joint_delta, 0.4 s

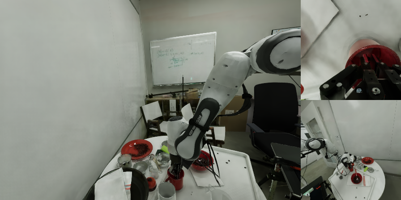R joints 9 56 -3 -103 9 157 10, 612 65 62, 0 2 -100, 19 98 2, 7. Camera 394 566 632, 56 -79 -24, -82 -56 -8

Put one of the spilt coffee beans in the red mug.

R509509491516499486515493
